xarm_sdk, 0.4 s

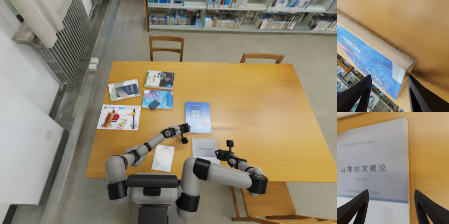R 298 -426 63, 54 28 -79, 0 -94 -33, 56. L 506 -204 30, 50 -54 -68, 2 79 -62, 46. Camera -117 -45 1287, 52 -1 -85, 2 -100 2
right.set_servo_cartesian([298.5, -426.3, 62.7, -157.2, -30.6, -12.3])
right.set_gripper_position(529)
left.set_servo_cartesian([506.3, -204.3, 29.9, -137.5, 23.7, -161.3])
left.set_gripper_position(436)

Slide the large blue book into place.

right.set_servo_cartesian([298.6, -426.4, 62.9, -157.2, -30.6, -12.3])
right.set_gripper_position(525)
left.set_servo_cartesian([501.8, -198.4, 36.4, -137.3, 23.4, -160.9])
left.set_gripper_position(434)
